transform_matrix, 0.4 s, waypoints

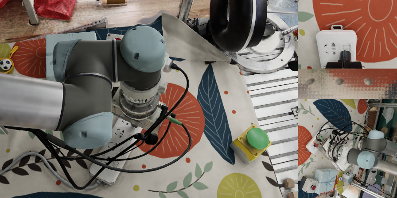R 579 29 49, 0 1 -100, 79 -62 0, 0. Camera 487 -263 818, 17 42 -89, 97 -22 8
matrix: 0.618 0.786 0.003 0.579 0.786 -0.618 0.005 0.029 0.006 -0.001 -1.000 0.049; gripper: 0.000

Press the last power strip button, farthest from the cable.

matrix: 0.618 0.786 0.005 0.585 0.786 -0.618 0.004 0.035 0.006 0.001 -1.000 0.040
